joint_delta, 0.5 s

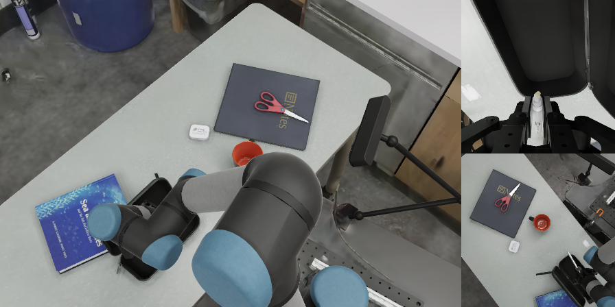R joints -182 -70 125 -137 -120 -67, 440 -3 112, -13 -49 -86, 93 -37 7, 10. Camera 51 342 1304, 26 -43 -86, -85 -52 0

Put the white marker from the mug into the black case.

R549529484507474481491
